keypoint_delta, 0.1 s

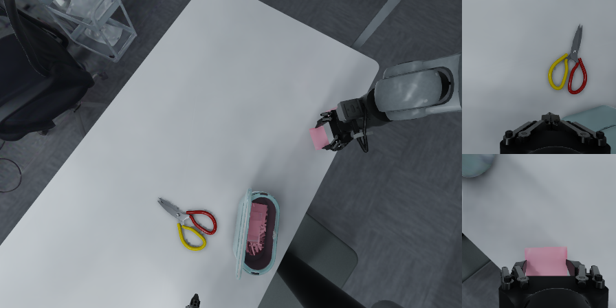R 289 670 200, -10 100 0, -24 -2 97, 67. L -66 584 -205, 3 96 27, 34 -27 90, 0. Camera 762, 2 98 21, 100 -2 0

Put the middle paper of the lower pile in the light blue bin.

R483489472495499506505500494 L500500500
